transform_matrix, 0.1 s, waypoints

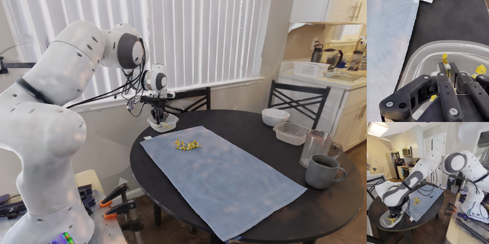R 534 466 34, -7 -5 -100, -28 96 -3, 11. Camera 58 -499 528, 51 76 -40, 83 -55 0
matrix: -0.958 -0.279 -0.073 0.534 -0.275 0.960 -0.052 0.466 0.084 -0.030 -0.996 0.034; gripper: 0.011

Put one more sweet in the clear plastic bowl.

matrix: -0.960 -0.276 -0.049 0.546 -0.273 0.961 -0.051 0.469 0.061 -0.036 -0.998 0.025; gripper: 0.000
